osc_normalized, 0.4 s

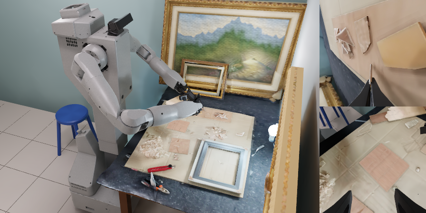R 495 53 187, -52 51 -68, 70 71 -1, 54. L 556 397 32, 79 -6 -61, -61 4 -79, 2. Camera 894 -1448 1301, -28 77 -56, 94 34 0

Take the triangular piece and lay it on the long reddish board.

[0.000, 0.000, 0.000, 0.000, 0.000, 0.000, -0.21, 0.004, -0.002, 0.008, -0.013, 0.009, 0.003, 0.46]
